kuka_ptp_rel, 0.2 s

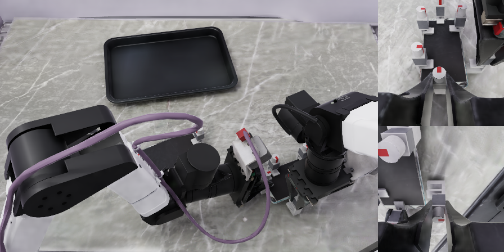R joints 26 78 44 -62 9 95, 159 -217 57, -1 -19 -98, -93 -37 8, 17. L joints -63 121 46 64 8 -5, 208 -157 50, 32 -93 -20, -93 -35 11, 16. Camera -116 2 711, 57 0 -82, 0 -100 0

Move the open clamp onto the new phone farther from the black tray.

R: GRIP(0.0)
L: PTP_REL {A1 0.00, A2 -0.11, A3 0.00, A4 -0.20, A5 0.02, A6 0.00}
L: GRIP(0.0)
